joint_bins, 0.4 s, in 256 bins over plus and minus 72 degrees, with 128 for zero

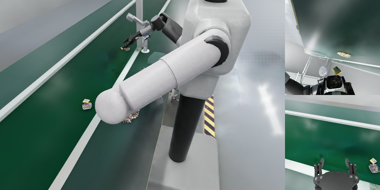R joints -6 14 25 -116 -13 51 50, 468 -327 140, 80 20 -57, 25 -97 1, 70. L joints -66 39 119 -119 102 12 -19, 261 -117 100, 30 -87 -39, 83 44 -34, 50. Camera 65 684 663, 20 -71 -67, -96 -27 0

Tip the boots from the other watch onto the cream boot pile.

128 128 128 128 128 128 128 255 138 133 113 132 74 129 143 143
